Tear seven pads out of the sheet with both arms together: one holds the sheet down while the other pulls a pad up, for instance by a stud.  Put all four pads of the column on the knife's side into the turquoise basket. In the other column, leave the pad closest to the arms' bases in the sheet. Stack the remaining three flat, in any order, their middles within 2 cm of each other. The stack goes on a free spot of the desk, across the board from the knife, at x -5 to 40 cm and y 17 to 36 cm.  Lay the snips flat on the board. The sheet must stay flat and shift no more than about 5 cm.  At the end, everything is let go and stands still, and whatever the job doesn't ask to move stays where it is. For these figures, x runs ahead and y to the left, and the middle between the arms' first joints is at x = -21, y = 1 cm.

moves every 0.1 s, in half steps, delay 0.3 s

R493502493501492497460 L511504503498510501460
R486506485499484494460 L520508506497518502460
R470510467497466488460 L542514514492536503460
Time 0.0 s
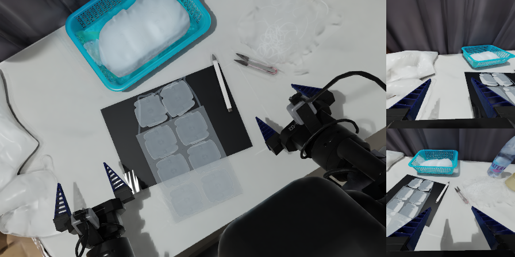C584 R536784294445559559573501568104e618720208 L434781255461524589591497541104e485734137

R457512454497452483460 L561520519489552505460
R450514446497446480460 L566522520488560507460
R448514447497444480473 L569524521487562506460
R447514446497442483488 L569526521487562506474
R448514447498442482500 L568526519488562507492
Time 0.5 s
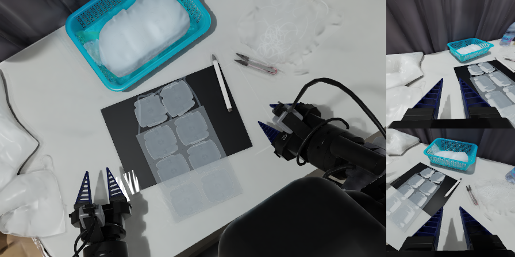C584 R529787284437568538548495588027e623722223 L446785258493531595600502507026e461728138

R451516448497444480500 L569526516488562507500
R448514447497444480500 L567526517486562508500
R451516448497442480500 L565526518486562508500
R451516448497442480500 L563524518487562510500
R460518454499452484500 L560526517487562510500
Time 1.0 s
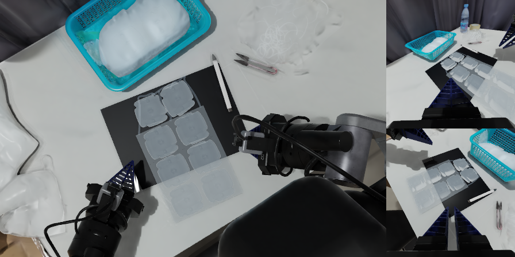C584 R515792268441581499492496600016e617730253 L466792263546543578585503448000e426713165

R467518454499460487500 L563526518488562507500
R482530448499478491500 L551530518493546507500
R485534446501494497500 L543534520495530508500
R497534446 L536534516497514502500
R500528455 L530530519
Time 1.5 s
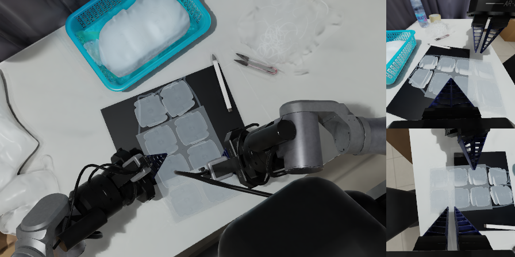C584 R507798255454587481460499592016e603737266 L483799268573552544551500414000e420707196

R501516476 L512520509
R500506488 L506506501
hold
hold
hold
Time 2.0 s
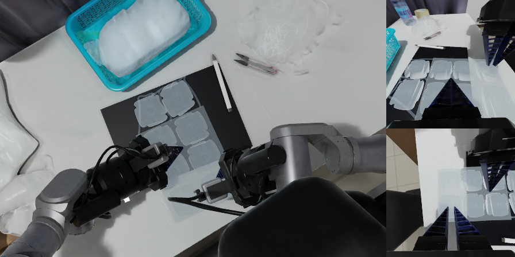C584 R507802248455587480460500592016e601739262 L488804270575553540548500412000e425711205

R501506497 L501512502
R502510496 L504522500
R503514493 L506520499
R501516494 L504514500
R502510496 L503508501
L502506499
L502504499
